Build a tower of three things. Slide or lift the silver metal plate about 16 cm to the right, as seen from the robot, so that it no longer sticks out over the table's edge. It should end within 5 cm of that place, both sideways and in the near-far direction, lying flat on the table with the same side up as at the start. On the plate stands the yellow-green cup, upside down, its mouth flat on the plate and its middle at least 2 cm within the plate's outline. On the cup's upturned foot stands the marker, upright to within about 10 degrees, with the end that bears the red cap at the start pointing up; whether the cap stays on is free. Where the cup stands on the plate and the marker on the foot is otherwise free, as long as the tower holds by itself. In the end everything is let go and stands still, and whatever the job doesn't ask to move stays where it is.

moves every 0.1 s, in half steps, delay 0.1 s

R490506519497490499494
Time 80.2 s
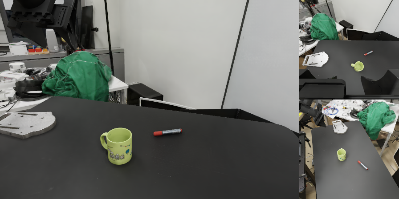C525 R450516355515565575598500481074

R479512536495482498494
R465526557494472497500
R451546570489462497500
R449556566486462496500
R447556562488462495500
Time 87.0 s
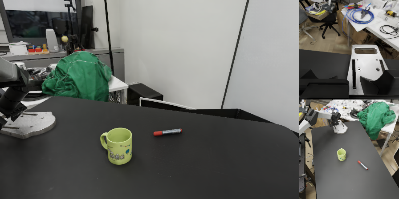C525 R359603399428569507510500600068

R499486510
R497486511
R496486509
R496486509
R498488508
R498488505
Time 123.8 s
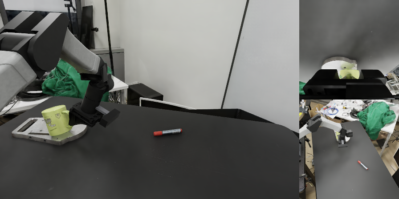C525 R430596393458591503470489405014

R482482551531498533490
R493484542528498522490
R497488536526498518490
R499494532524498514490
R501492527521498514490
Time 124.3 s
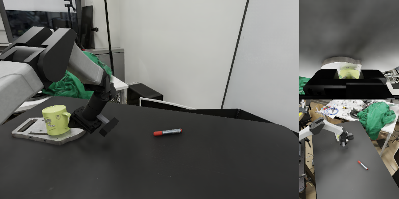C525 R427599397448585508470491405014

R502496524519498510490
R504500520516498509490
R504500520516500509490
R506504520515500508490
R507510517513500507490
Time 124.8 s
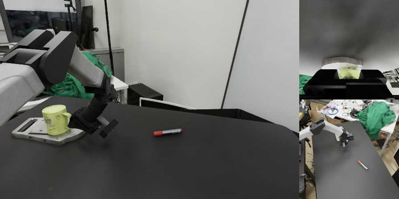C525 R426600398446583511471493405014

R506512515513500507490
R508516514512500505490
R509514513511500503521
R510512510508500502521
R510510510507500501520
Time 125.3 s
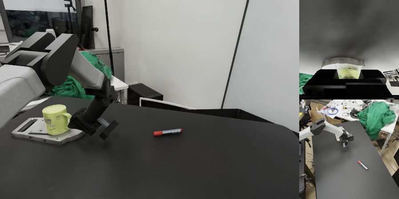C525 R425602398444582512471495404024

R511506512510500501500
R510504510510500501500
R510504510508500502500
R511504508507500501500
R509502504
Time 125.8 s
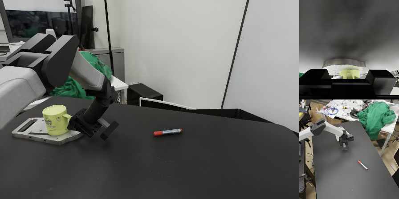C525 R426602399444582514471496404035

R506500503
hold
hold
hold
hold
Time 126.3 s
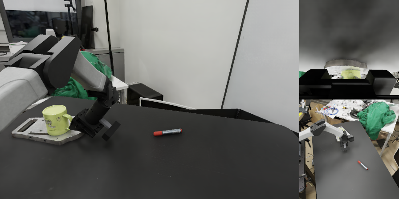C525 R427603400444581516471498404035

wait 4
R519484492498500501510
R540466485498500501510
R570446478503498496533
R590428474509496491526
R598418475516490480516
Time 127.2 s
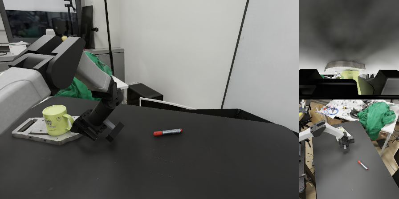C525 R433602398443581516471498404066

R593412479523484472500
R571420484522484470500
R566438483521480464500
R567460477520478457500
R577476479522476452500
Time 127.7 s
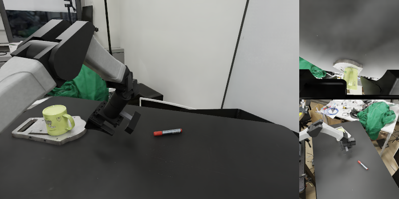C525 R448593395452585523479514403073

R587480485523478446500
R594480497526478443500
R593480504527478440500
R591482512526476438500
R590484515525478437500
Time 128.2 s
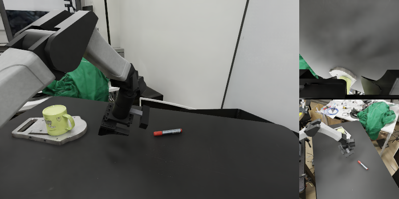C525 R461596391471592526497527404073

R590486520522480436500
R591486521519482435500
R594484527519482435500
R595482528519484433500
R594478531519486433500
